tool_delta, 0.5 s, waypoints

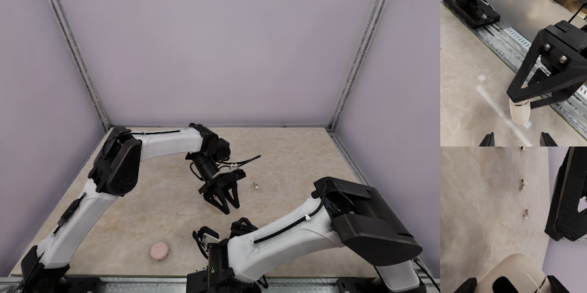R 55 560 312, 14 44 89, 20 -89 41, 56. L 26 530 369, 52 44 -73, -69 -29 -66, 37. Camera 642, -1 64 77, 100 1 0

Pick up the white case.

R499500498499500497493 L487501516495502491501
